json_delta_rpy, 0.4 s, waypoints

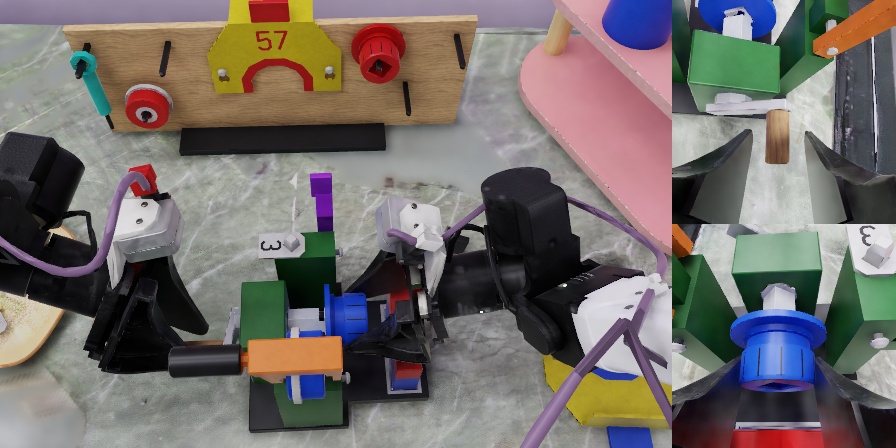R 252 -23 105, -5 97 -26, 100 4 -4, 54. L 215 129 141, -12 -88 -45, -94 -5 35, 44. Camera 5 -10 706, 51 1 -86, 1 -100 -1

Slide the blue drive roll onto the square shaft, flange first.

{"right": {"position": {"x": -1.1, "y": 12.3, "z": 0.0}, "rotation": {"roll": 0.1, "pitch": 0.1, "yaw": 0.4}, "grip": 0.48}, "left": {"grip": 0.51}}
